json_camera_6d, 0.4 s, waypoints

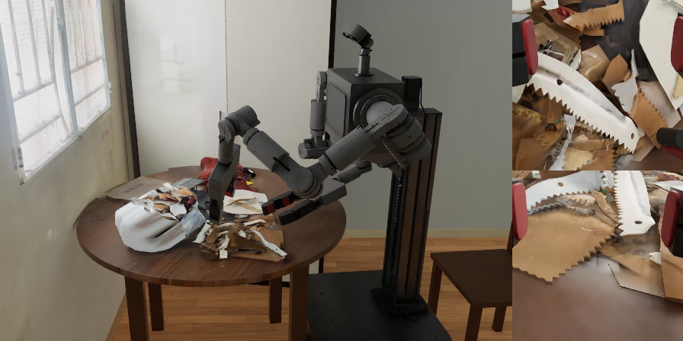R 69 164 1958, -84 39 -38, -48 -21 85, 106. L -124 133 1919, -8 57 82, 38 -74 55, 106. Camera 880, 0 -94 -34
{"right": {"position": [0.069, 0.164, 1.958], "rotation": [-0.254, -0.897, -0.362, -0.480, -0.208, 0.852], "gripper": 0.106}, "left": {"position": [-0.124, 0.133, 1.919], "rotation": [-0.920, -0.358, 0.160, 0.384, -0.739, 0.553], "gripper": 0.106}}

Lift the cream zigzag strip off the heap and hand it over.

{"right": {"position": [0.065, 0.164, 1.963], "rotation": [-0.242, -0.903, -0.356, -0.472, -0.210, 0.856], "gripper": 0.106}, "left": {"position": [-0.124, 0.136, 1.920], "rotation": [-0.918, -0.362, 0.159, 0.387, -0.736, 0.556], "gripper": 0.106}}
